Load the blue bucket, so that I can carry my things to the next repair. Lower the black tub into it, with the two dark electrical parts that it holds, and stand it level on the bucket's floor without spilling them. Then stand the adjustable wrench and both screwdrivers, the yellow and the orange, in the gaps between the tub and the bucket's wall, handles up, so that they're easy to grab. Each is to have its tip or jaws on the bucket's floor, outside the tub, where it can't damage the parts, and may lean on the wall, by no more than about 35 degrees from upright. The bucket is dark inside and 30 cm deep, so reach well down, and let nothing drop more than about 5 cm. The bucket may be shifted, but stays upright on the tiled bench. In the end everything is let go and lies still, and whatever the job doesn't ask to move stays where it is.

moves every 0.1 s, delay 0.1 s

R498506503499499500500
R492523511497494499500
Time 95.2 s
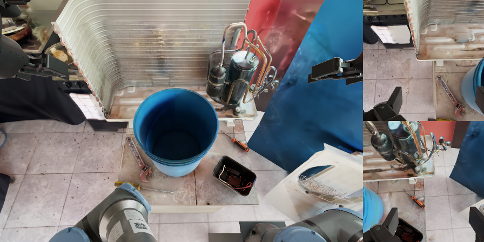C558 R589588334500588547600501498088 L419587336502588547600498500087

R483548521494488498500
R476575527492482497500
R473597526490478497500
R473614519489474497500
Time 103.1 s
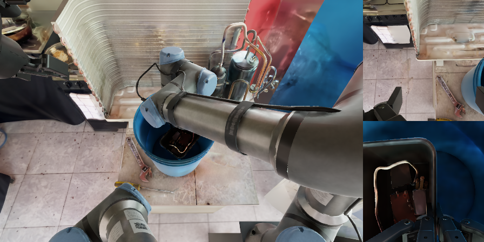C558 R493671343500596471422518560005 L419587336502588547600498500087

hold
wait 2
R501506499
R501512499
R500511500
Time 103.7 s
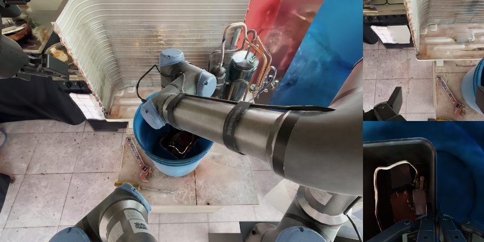C558 R493673342500596471422518560005 L419587336502588547600498500087

R500511500
R500512500
R500510500
R500510500
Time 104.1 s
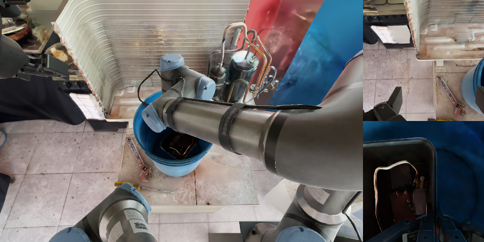C558 R493678342500596471422518560005 L419587336502588547600498500087

R500512500
R500511500
R500511500
R500512500
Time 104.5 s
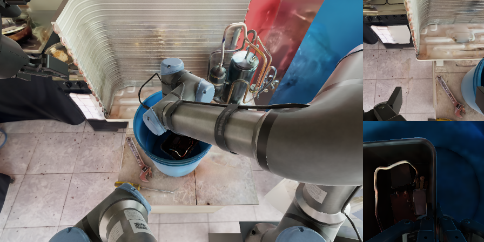C558 R493682342500596471422518560005 L419587336502588547600498500087

R501510500
R500510500
R500512500
R500511500
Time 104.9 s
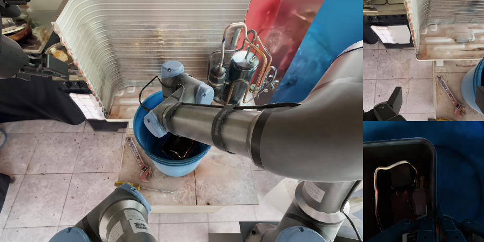C558 R493686342500596471422518560005 L419587336502588547600498500087

R501511499
R501512499
R501510500
R500510500
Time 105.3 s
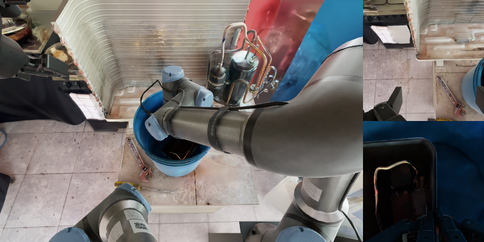C558 R493690342500596471422518560005 L419587336502588547600498500087

R500512500
R500511500
R500510500
R500512500
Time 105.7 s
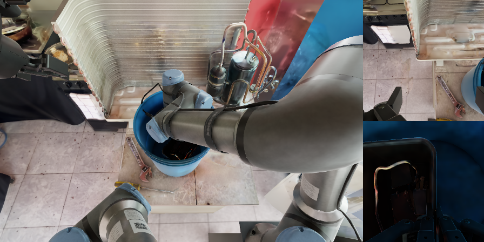C558 R493694342500596471422518560005 L419587336502588547600498500087

R500510500
R500511500
R500512500
R500511500
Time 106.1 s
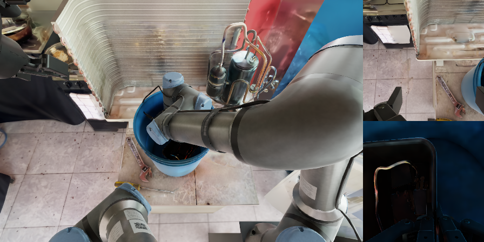C558 R493698342500596471422518560005 L419587336502588547600498500087

R501510500
R500511500
R501513500
R500511500
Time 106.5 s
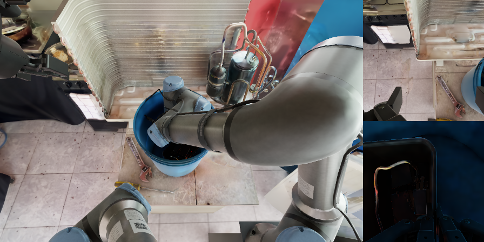C558 R494702342500596471422518560005 L419587336502588547600498500087

R501508500
R500507500
R500504500500499500520
R500502500500499500520
